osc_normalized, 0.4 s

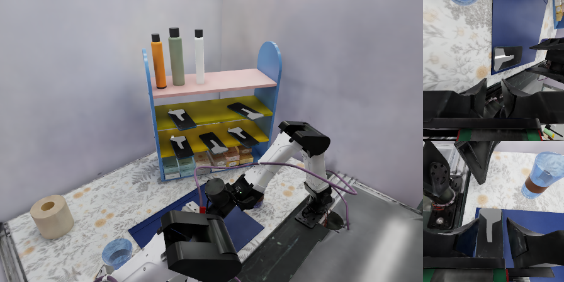R 153 210 95, 0 94 -33, 100 1 4, 54. L 125 332 73, 48 -60 -64, 1 -72 69, 28. Camera -201 457 750, 60 -59 -54, -70 -71 0

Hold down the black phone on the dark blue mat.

[0.003, 0.044, -0.011, -0.188, 0.007, -0.009, -0.03, -0.004, -0.059, -0.077, 0.003, -0.005, -0.001, 0.38]
